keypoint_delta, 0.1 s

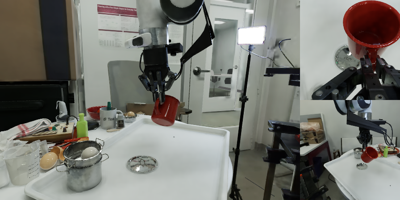R 31 115 575, 11 99 5, 88 -8 -47, 13. Camera 323, 0 20 98, 100 -1 0

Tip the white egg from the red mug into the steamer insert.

R525504507519495524495498535
